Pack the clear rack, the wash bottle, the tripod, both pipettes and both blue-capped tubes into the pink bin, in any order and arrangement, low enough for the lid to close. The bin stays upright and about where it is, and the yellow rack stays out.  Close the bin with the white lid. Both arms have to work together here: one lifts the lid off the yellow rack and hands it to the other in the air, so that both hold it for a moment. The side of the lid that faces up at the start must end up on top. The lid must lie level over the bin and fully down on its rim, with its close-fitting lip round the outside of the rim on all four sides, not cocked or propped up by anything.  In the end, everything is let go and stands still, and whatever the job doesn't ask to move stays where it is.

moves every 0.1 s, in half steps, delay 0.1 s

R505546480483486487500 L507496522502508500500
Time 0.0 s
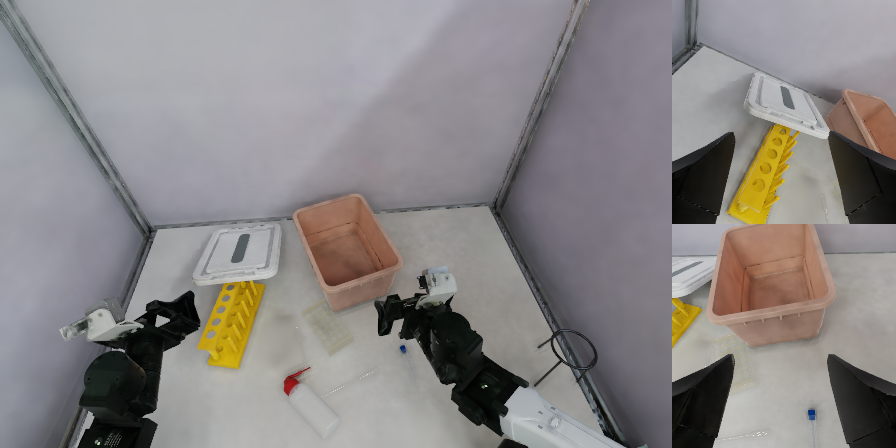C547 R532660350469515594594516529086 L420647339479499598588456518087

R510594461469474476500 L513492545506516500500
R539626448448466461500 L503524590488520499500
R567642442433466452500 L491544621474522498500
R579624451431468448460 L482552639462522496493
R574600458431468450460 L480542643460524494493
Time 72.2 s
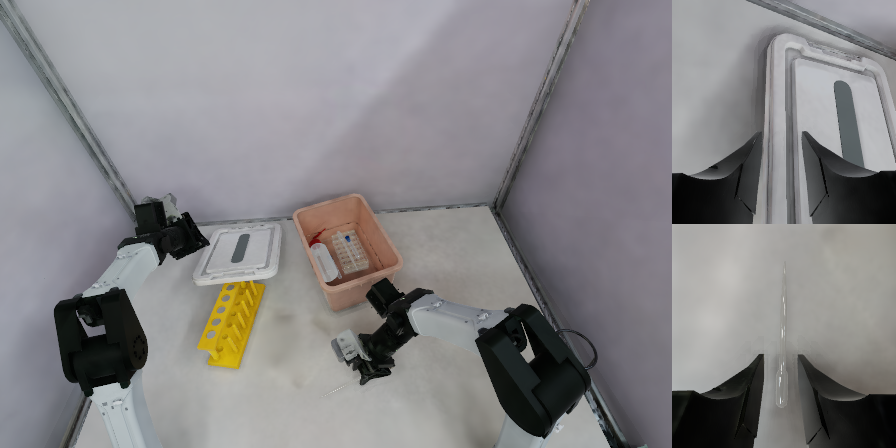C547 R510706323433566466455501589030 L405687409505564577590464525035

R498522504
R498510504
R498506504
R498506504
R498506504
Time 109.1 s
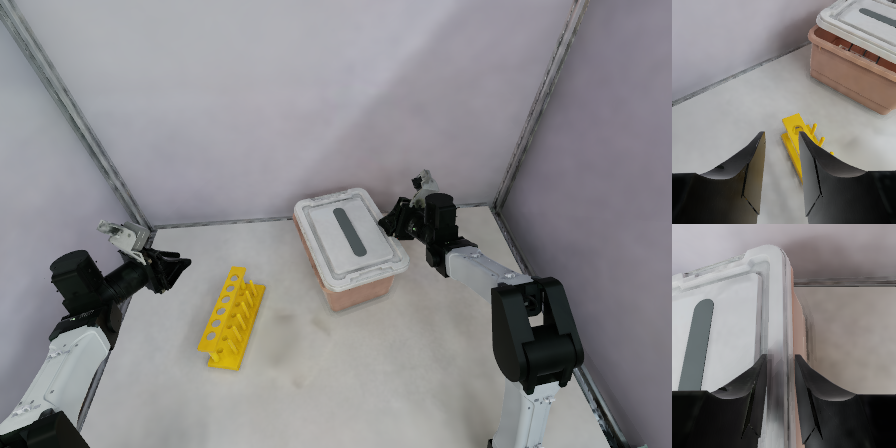C547 R532668413452526584584542536024 L417650369550515585587497450029

R487530521498504498490
R483530521498502496490
R481528519498502492490
R481524519497502488490
R483516519499502488490
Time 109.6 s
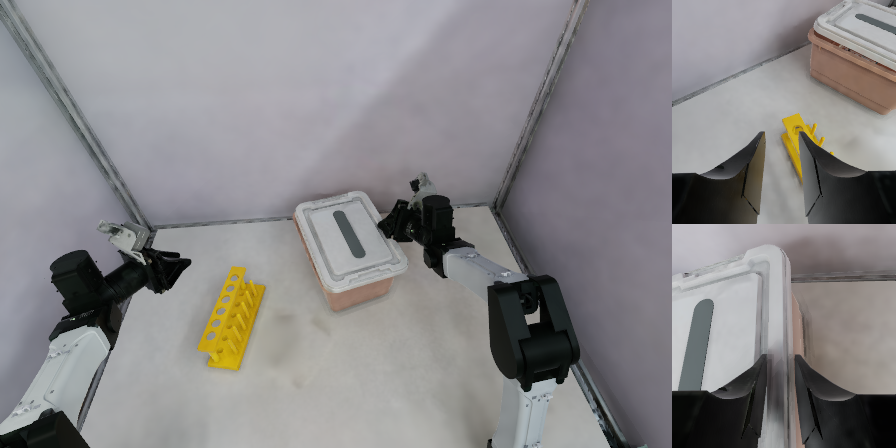C547 R531671414453528584585541534024 L417650369550515585587497450029

R485516517499500488490
R489518515497500490490
R491518513498500494490
R493516512
R491518513
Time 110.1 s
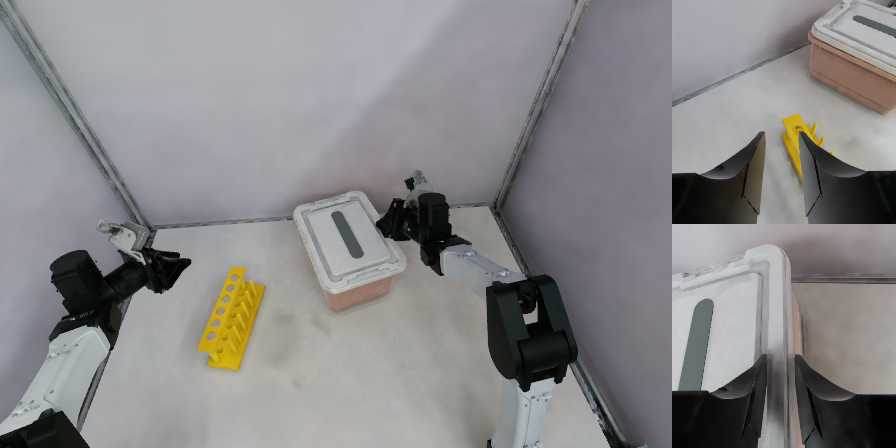C547 R530670414454530584586537534024 L417650369550515585587497450029

R491518513
R491518513
R491518513
R493518512
R496516508
R498512504
R502506500
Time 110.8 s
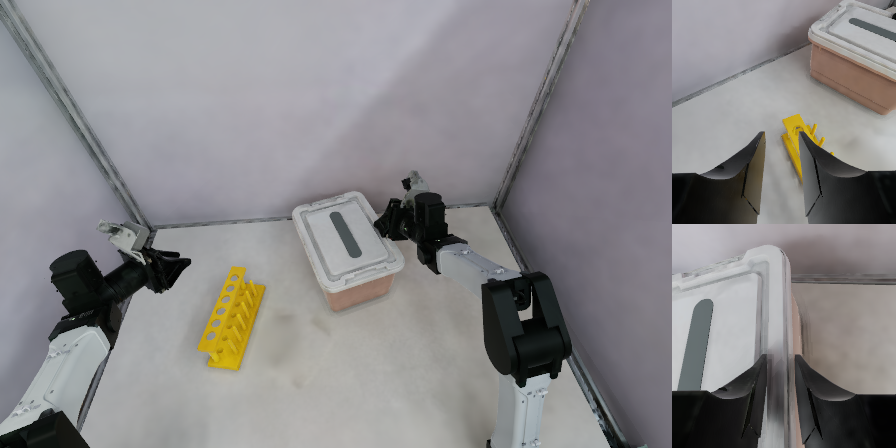C547 R529672415454531583587536534024 L417650369550515585587497450029

hold
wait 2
R500502500500500500514
R500502500500500500505
hold
hold
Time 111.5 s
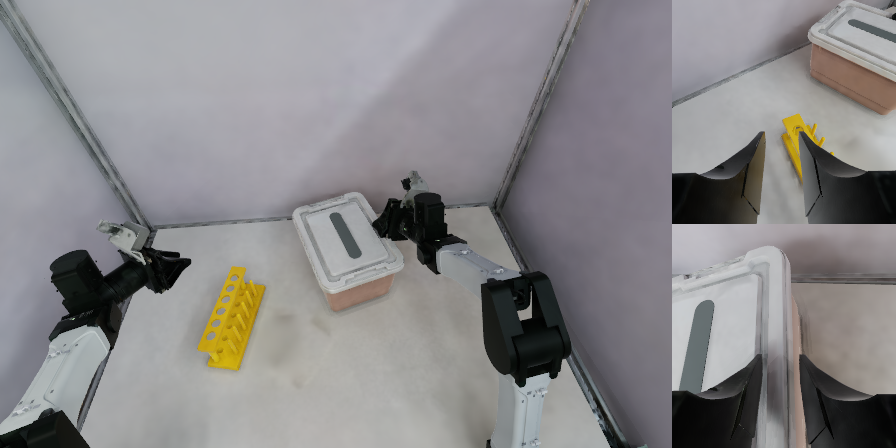C547 R529672415454531584587536534031 L417650369550515585587497450029

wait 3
R500490496494500498500
R500478492488500497500
R508442471492500496500
R517410449496500498500
R529412418500500500500
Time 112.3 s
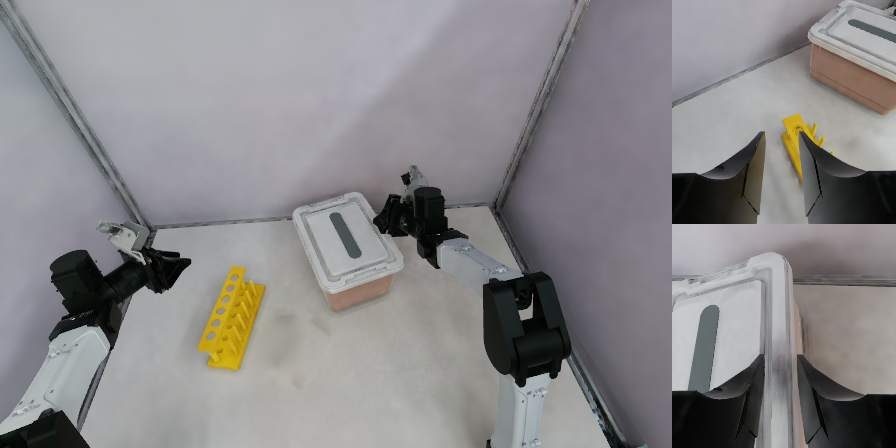C547 R529669415455533583587536533029 L417650369550515585587497450029

R536404400
R535430408
R528464426500500500500
R519500455
R516524471492500496500
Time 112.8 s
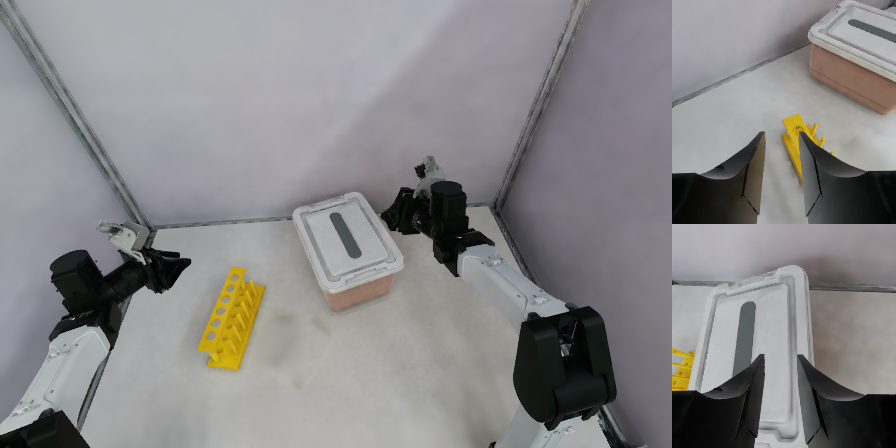C547 R532652403454528585587536535029 L417650369550515585587497450029

R515522479492500496500
R513514483494500498500
R513512483
R513512483
R511508483
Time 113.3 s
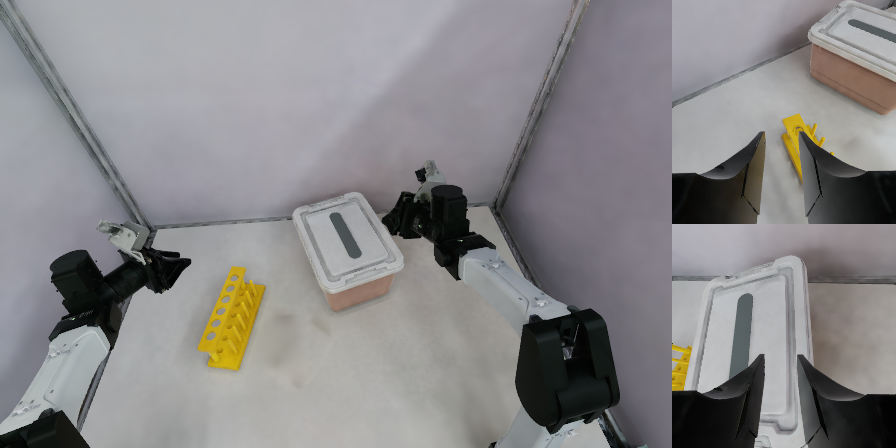C547 R533654401455530584587536534029 L417650369550515585587497450029

R507498488
R502490492
R498490496
R498498500
R498504502
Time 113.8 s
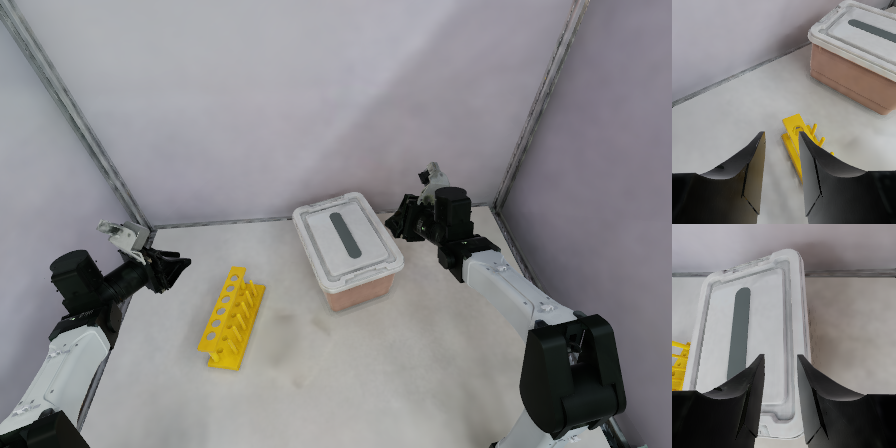C547 R534654399455531584587536533029 L417650369550515585587497450029

R500506502
R500506502
R500506502
R500506502
R500506502
R500504502
R500506502
R500504502
R500504502
R500504502
R500504502
R500504502
R500504502
R500504502
R500504502
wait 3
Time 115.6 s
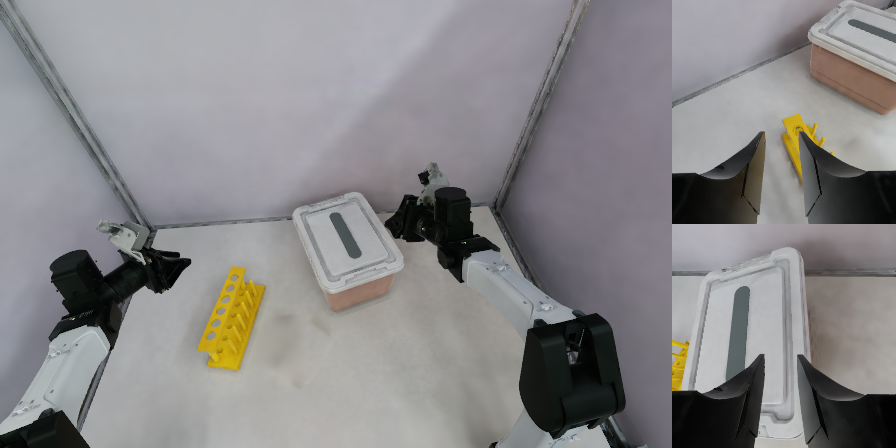C547 R534655399455532583587536534029 L417650369550515585587497450029

done
